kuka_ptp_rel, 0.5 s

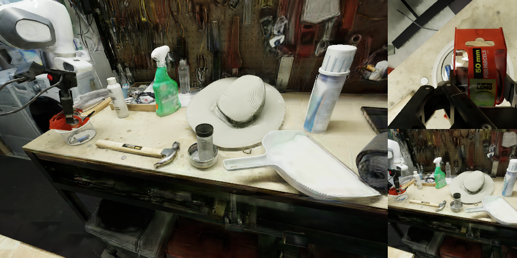R joints 2 1 -6 -132 10 122 30, 459 7 90, -20 17 -96, 65 76 0, 56. Camera 67 -585 379, 78 27 -56, 28 -96 -7

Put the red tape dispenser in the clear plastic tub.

PTP_REL {A1 0.00, A2 -0.03, A3 -0.03, A4 -0.07, A5 0.11, A6 -0.01, A7 0.22}
GRIP(87.9)
